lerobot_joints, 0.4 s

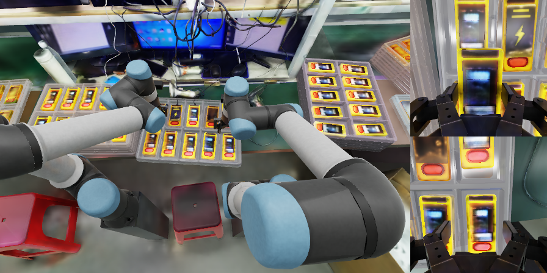R joints -176 -107 141 -124 -90 10, 291 -151 110, 0 0 -100, -11 -99 0, 68. L joints -220 -96 132 -126 -90 -34, 371 171 112, -1 0 -100, -10 -100 0, 55. Camera -171 -40 925, 48 -1 -88, -3 -100 0
{"right_j1.pos": -176.0, "right_j2.pos": -106.6, "right_j3.pos": 140.9, "right_j4.pos": -124.1, "right_j5.pos": -90.1, "right_j6.pos": 10.4, "right_grip.pos": 80, "left_j1.pos": -219.6, "left_j2.pos": -95.7, "left_j3.pos": 132.1, "left_j4.pos": -125.9, "left_j5.pos": -90.0, "left_j6.pos": -34.0, "left_grip.pos": 65}

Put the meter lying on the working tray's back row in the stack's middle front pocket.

{"right_j1.pos": -159.6, "right_j2.pos": -97.0, "right_j3.pos": 140.4, "right_j4.pos": -133.2, "right_j5.pos": -90.2, "right_j6.pos": 27.8, "right_grip.pos": 80, "left_j1.pos": -201.3, "left_j2.pos": -107.3, "left_j3.pos": 132.2, "left_j4.pos": -114.8, "left_j5.pos": -89.8, "left_j6.pos": -17.7, "left_grip.pos": 52}
